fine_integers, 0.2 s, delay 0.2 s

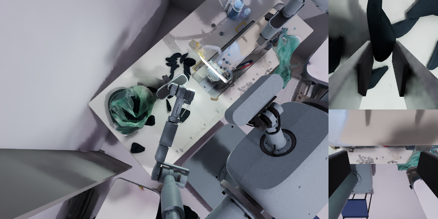R 313 -418 313, 0 -1 -100, -2 -100 1, 88. L 491 -27 32, 26 -21 -94, -16 -97 17, 24. Camera 257 237 1312, 12 -12 -99, -69 -73 0
31299,-41840,31254,31313,-308,-25,8764,49124,-2710,3231,29130,-1996,4098,2387

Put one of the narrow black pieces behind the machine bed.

31298,-41840,31254,31308,-297,-2,8764,55895,-6276,3238,27892,-6907,6313,1932
